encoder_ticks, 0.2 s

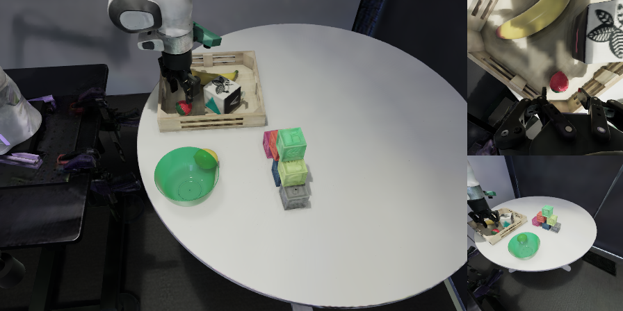R joints 24 19 -11 -145 12 162 143, 435 81 73, -2 -1 -100, 65 -76 -1, 62. Camera 503 -663 783, 6 59 -80, 100 -10 1
2323,2259,1922,393,2185,3892,3675,62

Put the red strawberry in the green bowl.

2310,2263,1936,382,2201,3920,3656,62
